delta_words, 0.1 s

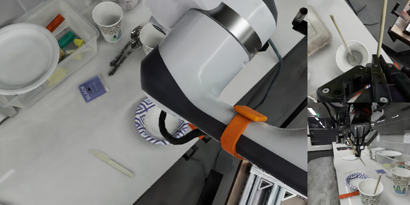R 146 542 272, 43 90 5, 9 2 -100, 5. Camera 768, 0 95 33, 100 0 0

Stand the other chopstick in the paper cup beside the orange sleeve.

R right 31 up 24 away 16 cw 6 tipright 14 close 4
